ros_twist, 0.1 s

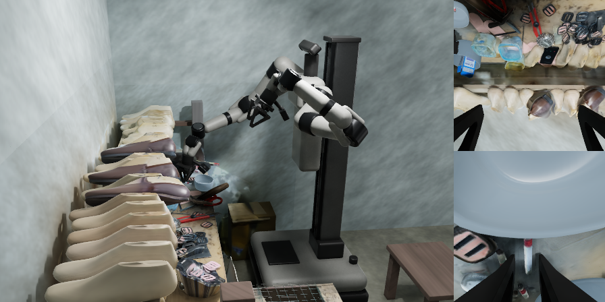R 536 -109 19, 15 -8 -98, 49 87 0, 22. L 276 247 407, 57 -3 -82, 2 100 -2, 89. Camera 512 1806 859, -9 -94 -34, -100 9 0

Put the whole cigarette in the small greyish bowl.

right_twist: {linear: {x: 0.006, y: -0.002, z: -0.008}, angular: {x: 0.00, y: 0.00, z: 0.00}}
right_gripper: {position: 0.022}
left_twist: {linear: {x: 0.000, y: 0.000, z: 0.000}, angular: {x: 0.00, y: 0.00, z: 0.00}}
left_gripper: {position: 0.089}
